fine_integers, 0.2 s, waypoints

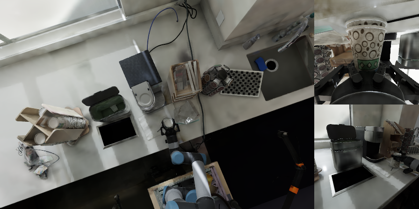R 548 -28 103, 99 -14 0, 14 99 6, 65. Camera 534 61 1531, 11 -4 -99, -35 -93 0
54796,-2814,10290,1537,15626,-663,6498

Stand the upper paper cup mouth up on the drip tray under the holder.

54940,-2783,9608,1547,15627,-670,6500
